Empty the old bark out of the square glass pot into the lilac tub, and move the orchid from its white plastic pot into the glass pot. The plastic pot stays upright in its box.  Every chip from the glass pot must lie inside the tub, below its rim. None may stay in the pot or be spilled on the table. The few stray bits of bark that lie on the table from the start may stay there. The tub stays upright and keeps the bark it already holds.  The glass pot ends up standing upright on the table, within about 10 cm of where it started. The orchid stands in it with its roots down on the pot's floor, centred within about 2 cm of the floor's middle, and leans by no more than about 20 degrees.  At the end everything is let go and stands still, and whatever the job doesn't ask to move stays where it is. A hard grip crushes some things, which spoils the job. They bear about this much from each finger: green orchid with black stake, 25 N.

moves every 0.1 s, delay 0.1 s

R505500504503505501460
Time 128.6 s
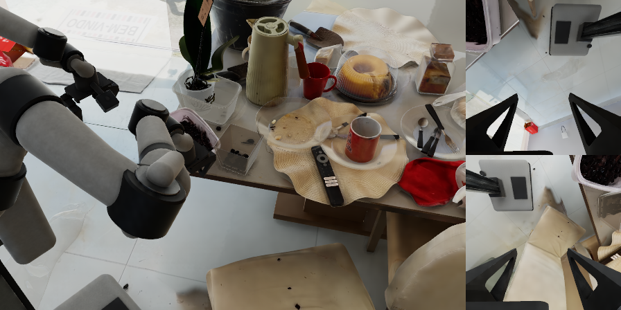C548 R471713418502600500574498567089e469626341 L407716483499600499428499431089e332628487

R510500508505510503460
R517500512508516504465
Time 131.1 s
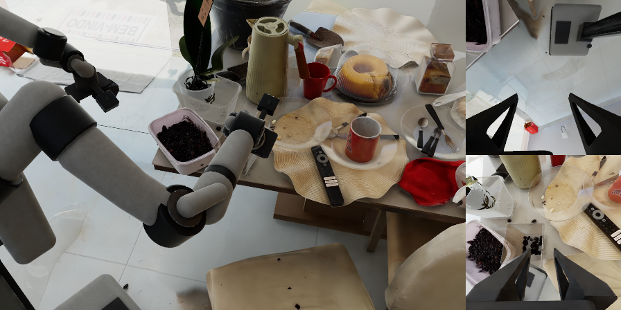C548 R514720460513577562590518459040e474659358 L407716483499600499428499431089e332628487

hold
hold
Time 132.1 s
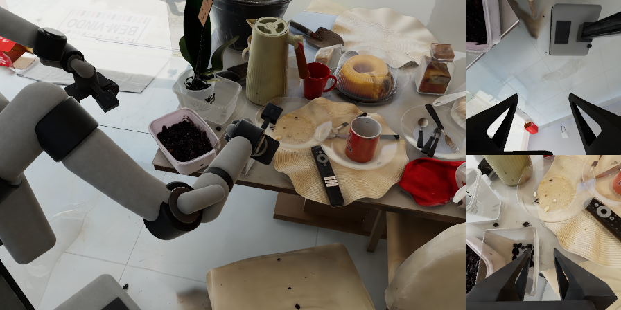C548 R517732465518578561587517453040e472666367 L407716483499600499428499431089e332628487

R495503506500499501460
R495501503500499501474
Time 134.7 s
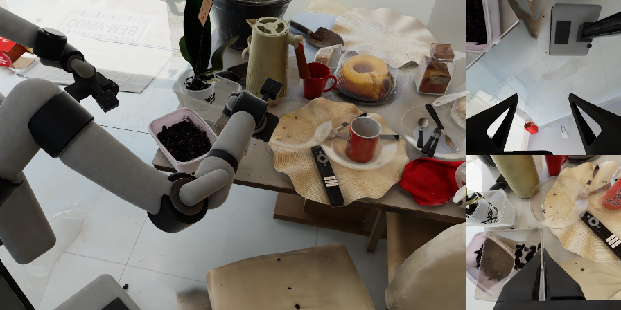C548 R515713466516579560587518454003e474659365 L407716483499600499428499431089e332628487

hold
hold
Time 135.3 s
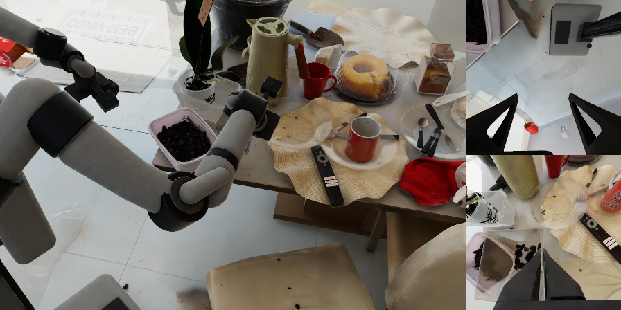C548 R516712467517579559589514456003e475658366 L407716483499600499428499431089e332628487

R487492517491481488497
R484490520491479486497
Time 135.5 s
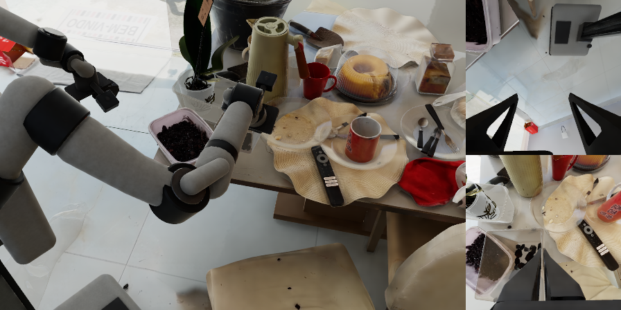C548 R515711469517581557594504466003e475655368 L407716483499600499428499431089e332628487

R484489520491479483497
R481490519491481481497
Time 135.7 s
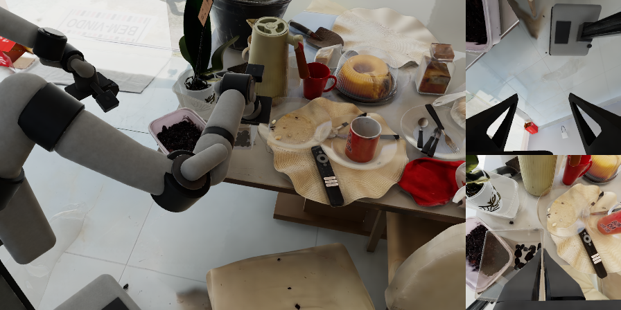C548 R512709473518582554598492480003e475651372 L407716483499600499428499431089e332628487

R477490519491482479497
R472492518492484478497
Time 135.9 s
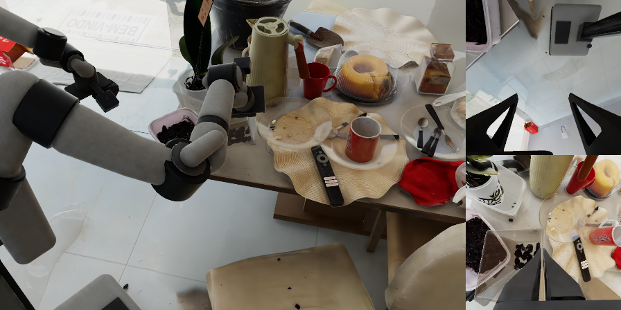C548 R509707476523582552597477493003e475648375 L407716483499600499428499431089e332628487

R471492517494485476497
R472495515495486475497
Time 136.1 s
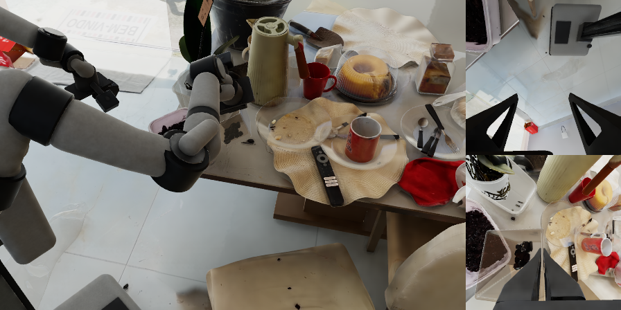C548 R503706480530581550592462506003e475646378 L407716483499600499428499431089e332628487

R474496513496486474497
R474497512498486473497
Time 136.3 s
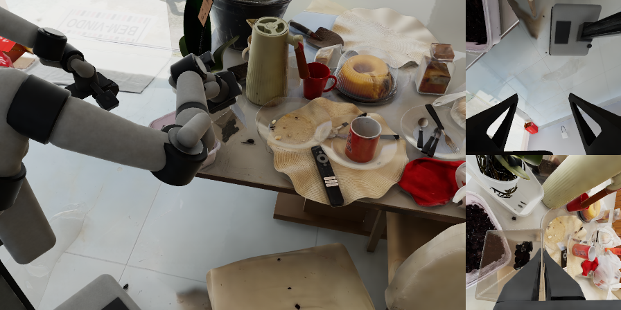C548 R498705483538577551584448516003e474645380 L407716483499600499428499431089e332628487

R474499511499486473497
R475500509500487474497e495512508
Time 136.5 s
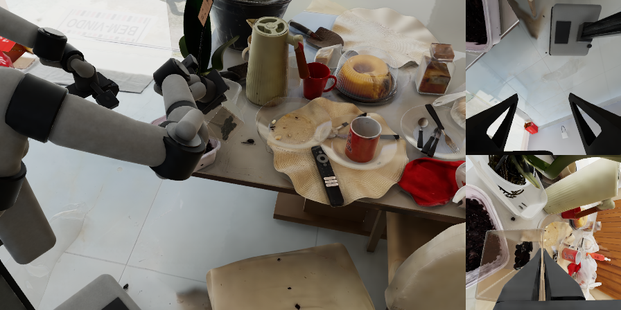C548 R492705485546570555571434525003e473645382 L407716483499600499428499431089e332628487

R476499508502487474497e495516505
R477499505503487475497
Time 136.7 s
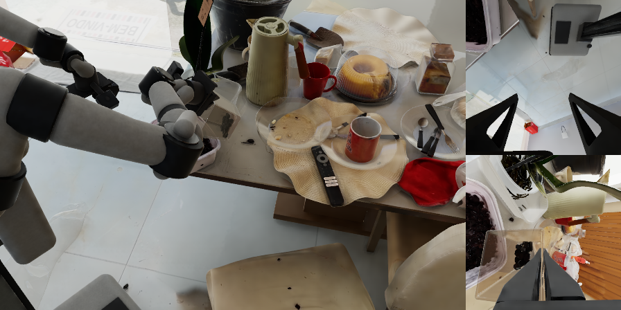C548 R488704487553560560555422530003e472647384 L407716483499600499428499431089e332628487

R478503501503488477497
R483498500504490480497e497513498
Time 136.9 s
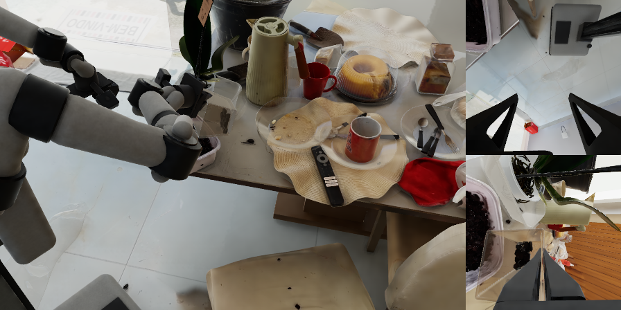C548 R483705488555551566539414534003e471649384 L407716483499600499428499431089e332628487

R488492501505491481497e497514496
R487497497504493484497
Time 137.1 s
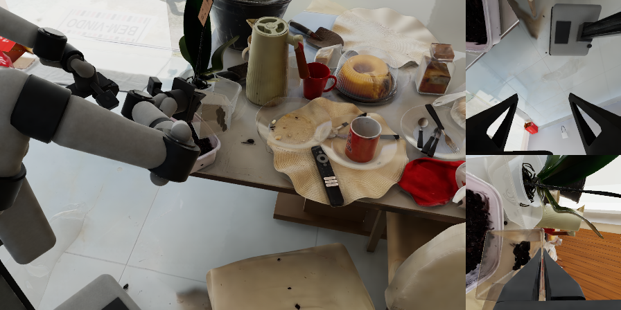C548 R479703489557540572524408532003e471651384 L407716483499600499428499431089e332628487

R487503494503494486497
R489500494504494486497
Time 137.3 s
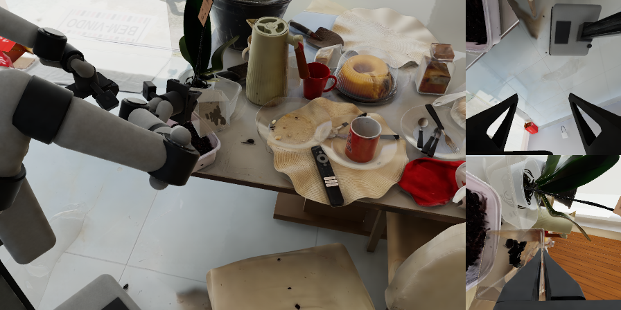C548 R476704488556534576514406532003e470653384 L407716483499600499428499431089e332628487

R490495497505494485497e497514494
R489496496506495484497e496520493
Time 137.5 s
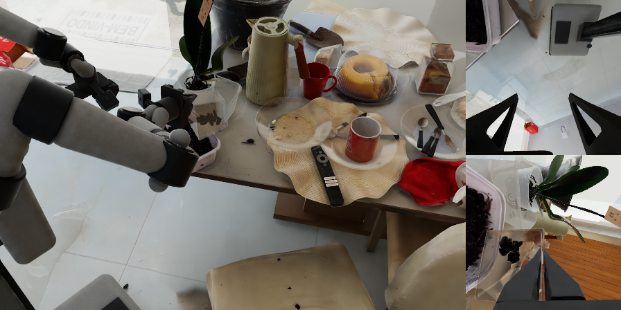C548 R474703488555526579503404529003e470654383 L407716483499600499428499431089e332628487

R488503492506496485497
R487504491506497484497
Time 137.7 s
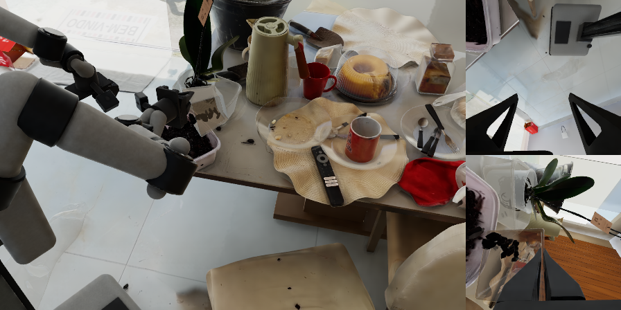C548 R472702488554517582492403525003e469658382 L407716483499600499428499431089e332628487

R488502492506499484497
R487499496507499486497
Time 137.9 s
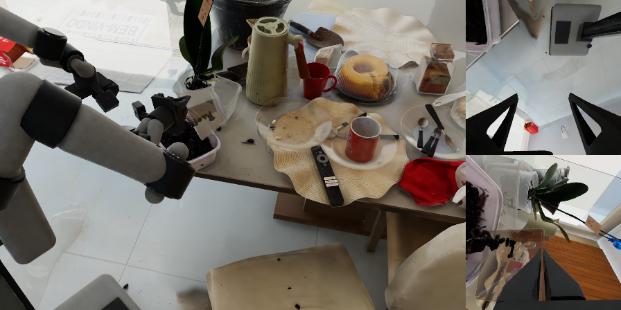C548 R470704486555509583482404522003e468661382 L407716483499600499428499431089e332628487

R487500496506499488497
R491501496503500493497
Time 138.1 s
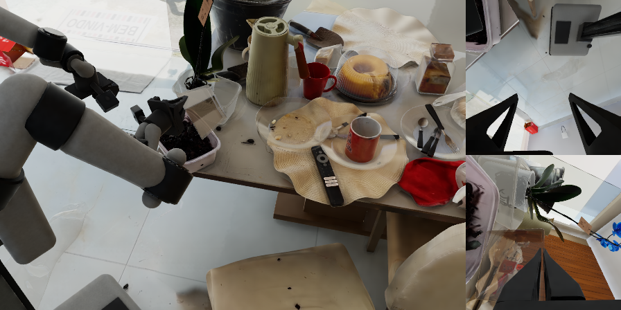C548 R468703485554501584474405518003e467664382 L407716483499600499428499431089e332628487

R496500497501500497497
R498498499
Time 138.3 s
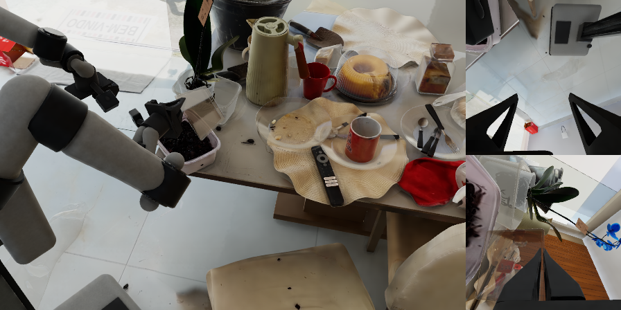C548 R467704485555499584471406517003e466666382 L407716483499600499428499431089e332628487

R498498499
R498497499
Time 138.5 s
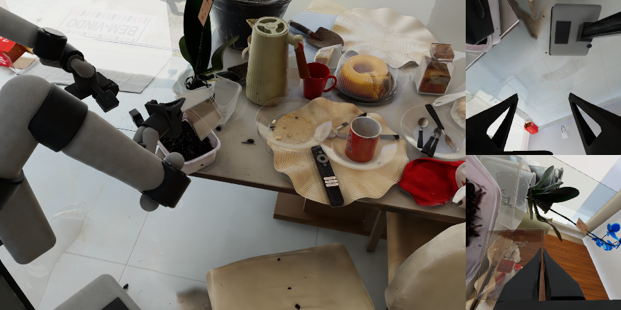C548 R467704485555499584471406517003e466666382 L407716483499600499428499431089e332628487

R498497499
R498498499
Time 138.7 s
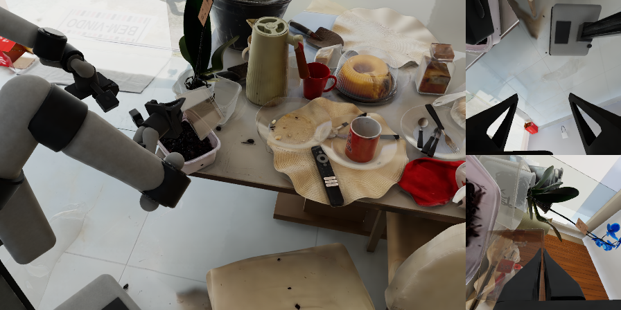C548 R467704485555498584471406517003e466666382 L407716483499600499428499431089e332628487

R498499499
R499498500
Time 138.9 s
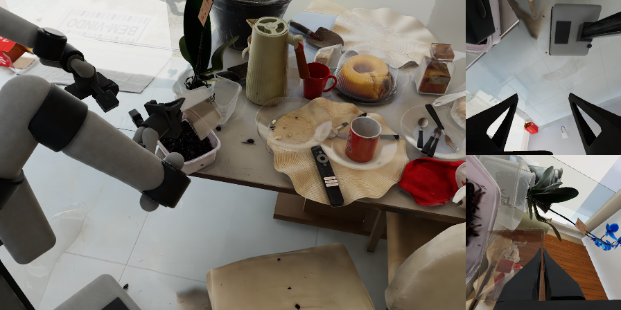C548 R467704484555498584470406517003e466666382 L407716483499600499428499431089e332628487

hold
hold
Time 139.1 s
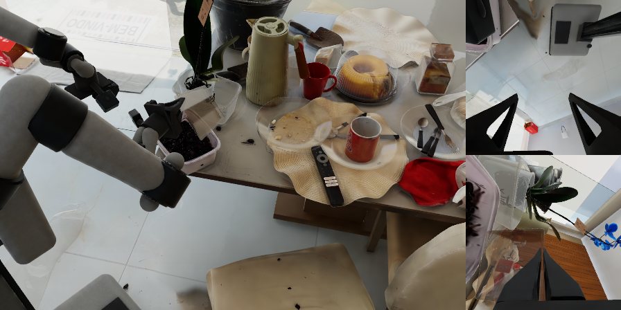C548 R467704484555497584470406517003e466666382 L407716483499600499428499431089e332628487

R505499503498500506497
R511498505495501513497
R521498508491504522497
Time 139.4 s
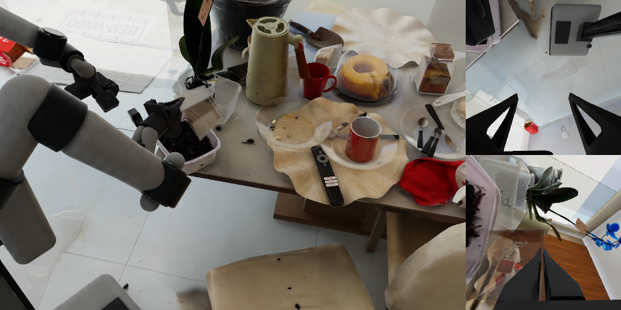C548 R467704485554502584475405518003e466665382 L407716483499600499428499431089e332628487

R528498508490508525497e508493487
R528501507490511527497e505500490 Le504491499
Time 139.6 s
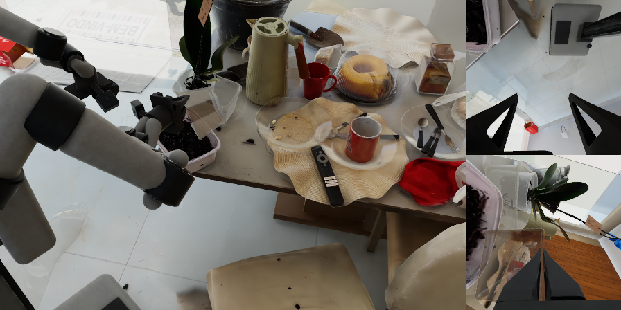C548 R471703487556516581491404525003e468663380 L407716483499600499428499431089e332627487

R525506504491513528497 Le505489499
R522510500492513530497 L508494507500498495460
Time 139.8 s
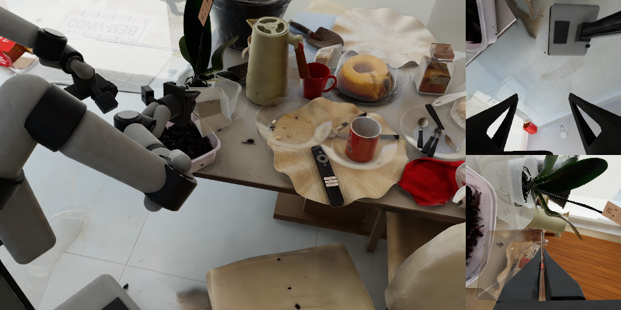C548 R478703488559531575511405530003e469663379 L405717482497600498428497430089e332626487

R523506499493514529497 L513489512498495490460
R525501496495515528497 L512488515495490486460
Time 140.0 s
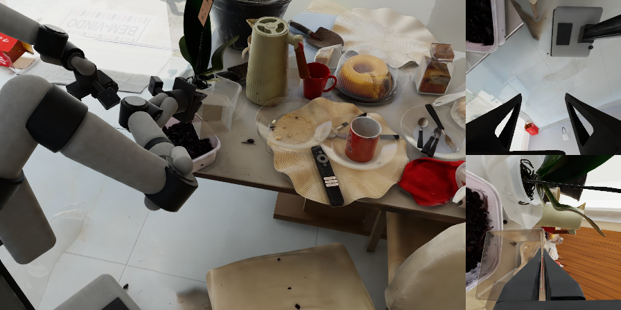C548 R482704488557547567534412533003e469663379 L409714485503600499429502430065e332625486

R525501494497515529497 L511490514493488484480
R524501492499514530497 L515486517493487481500
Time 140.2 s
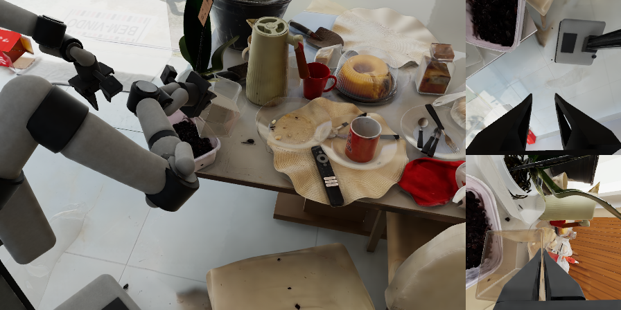C548 R488704487554559559553421530003e470663379 L412711488515599496434507425036e329623485

R525502489500514530497 L516485519492487480500e489484491
R526504486501514529497 L517484524492485479500e491485491
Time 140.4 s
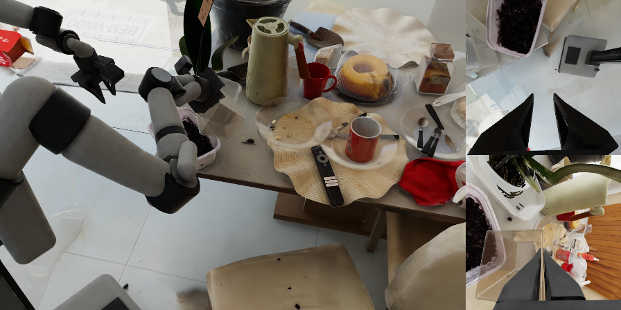C548 R494703485547569554571434523003e470664379 L417708491529595492441511420034e326622484

R527507484502514529497 L518481526493484479500
R526512482504515530497 L522476527494485478500
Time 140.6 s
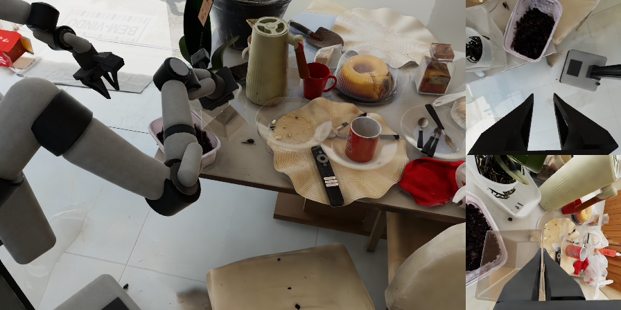C548 R500702483539576551584448513003e470665378 L420705494543590489451514414034e324620483

R525514481506515529497 L519480526493485479500
R519517481508516528497 L518484525492484479500
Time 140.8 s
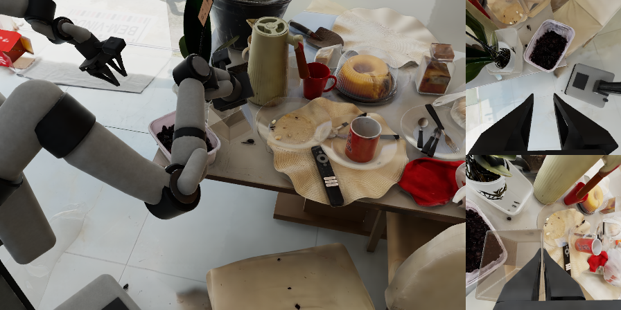C548 R507704479531581550593464501003e470668377 L426699499558581490461518410034e323619482

R514517482509517527497 L519482526492484478500
R508517482511519524497 L519481526492484478500
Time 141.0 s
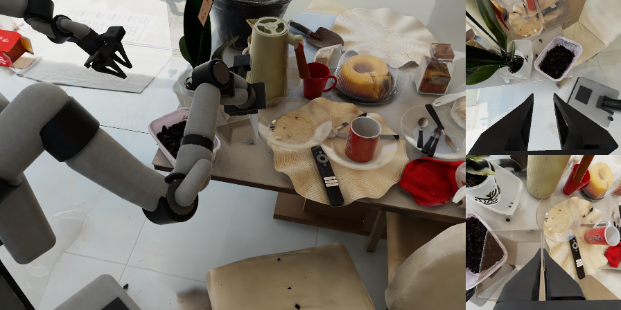C548 R513706474523583551597481486003e468672376 L430695504570570492472518406034e322619482

R505516483512520522497 L518482527492484479500
R500522487511518518497 L519482527492484479500
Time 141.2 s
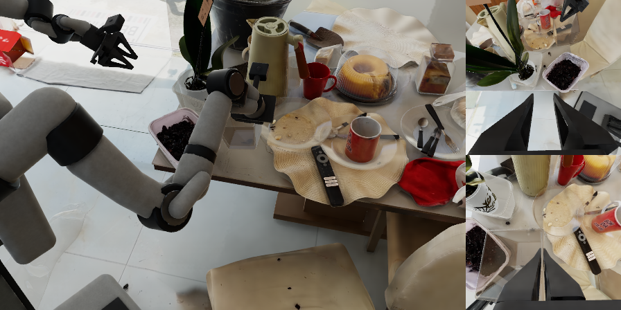C548 R516709469519582554595497470003e465679377 L434691508581558496483516403034e323621483

R498526492511514515497 L521481527491485478500
R494534498508507509497e481522498 L523484525491486480500
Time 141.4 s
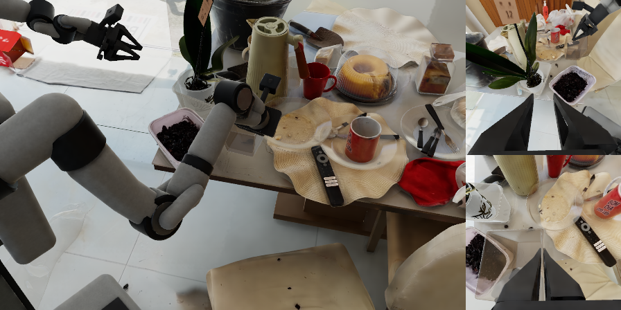C548 R518714466518580557590509457003e460685378 L439686513589545500494512401034e324624484

R495539502505503505497 L524486525492486481500
R496536503503500503497 L529492520494489485500
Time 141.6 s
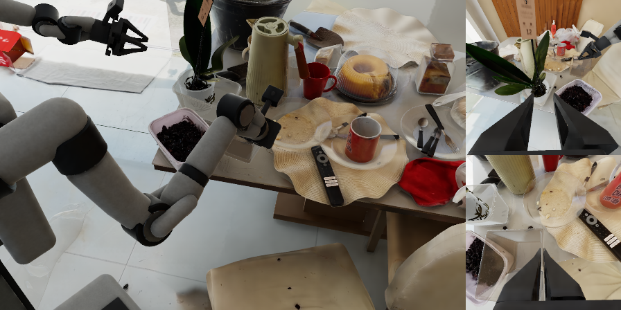C548 R517721465518579559587515453003e456689378 L443682518594533506504508400034e326628486

R496532503 L533499517495491490500
R496520505 L537504513496494494500
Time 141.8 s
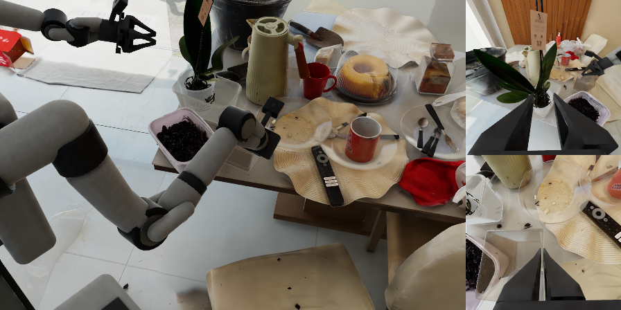C548 R518728464518579559586516452003e455691377 L449681521596524510510504401034e329633488

R495514505 L538507509496497497500
R495507506502498501497 L532509507497498500500
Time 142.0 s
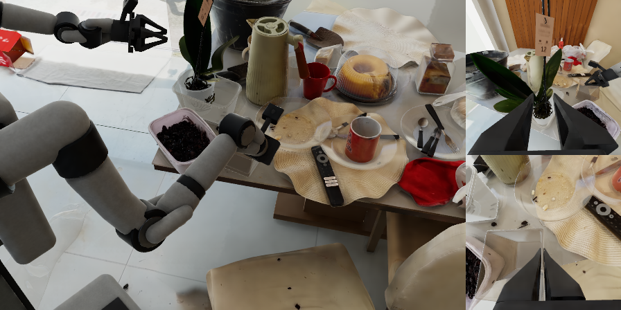C548 R518732464518579559586516452003e454692377 L457681523597521512512502401034e334639490

R495504506502498501497 L527508505
R495503505502498501497 L515504504
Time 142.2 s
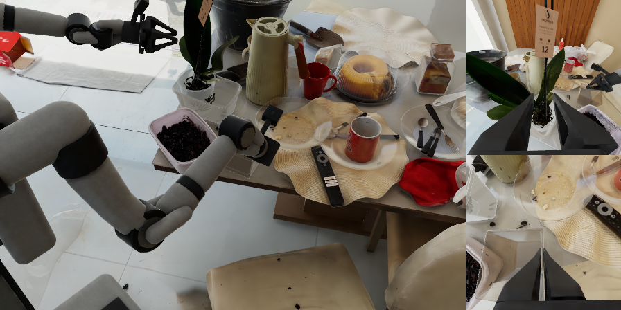C548 R518733464518579559586516452003e454692377 L463683524597521512512501401034e339643491

R496501505502498501497 L506501503
R495501504 L500501504
